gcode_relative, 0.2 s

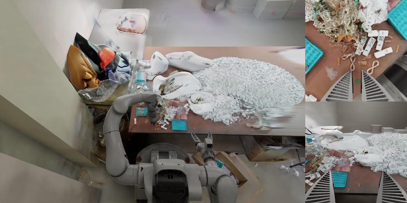R 349 -260 198, 92 0 -39, 0 -100 -1, 119. L 494 93 48, 0 -1 -100, -71 -71 1, 21. Camera -131 50 1296, 57 3 -82, 2 -100 -3

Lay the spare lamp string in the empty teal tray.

T1 G91 G1 X0.0 Y0.0 Z0.0 A0.0 B0.0 C0.0 S119.3
T2 G91 G1 X0.1 Y4.0 Z-2.1 A0.0 B0.0 C0.0 S21.0
